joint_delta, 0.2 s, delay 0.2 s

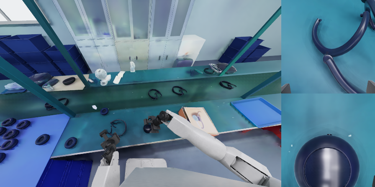R joints -17 -37 50 110 19 -38 67, 388 -12 69, -6 46 -89, 99 13 0, 89. L joints -42 -1 2 -131 37 34 -46, 299 302 77, 56 37 -74, 62 -78 8, 71. Torso joints -240. Base. Camera 160 62 775, 65 1 -76, 0 -100 -1

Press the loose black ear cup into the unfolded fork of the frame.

R500503500496500509497500 L533507509534500503507501
